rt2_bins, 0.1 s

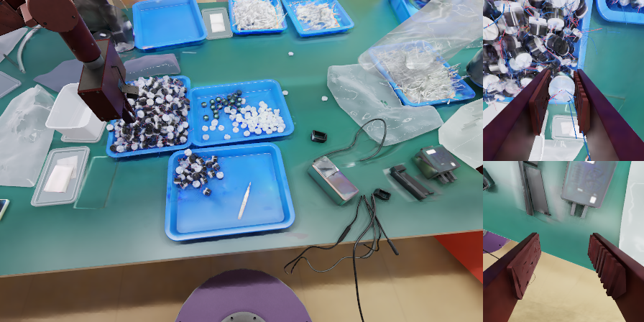R 437 -562 155, 0 -1 -100, 50 -87 1, 43. L 590 298 151, 1 0 -100, -98 -18 -1, 19. Base. Head 0 60. Camera 185 0 610, 50 1 -87, 0 -100 -1

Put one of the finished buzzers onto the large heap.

0 128 128 128 128 128 128 139 136 135 130 128 128 126 239 128 128 128 128 128
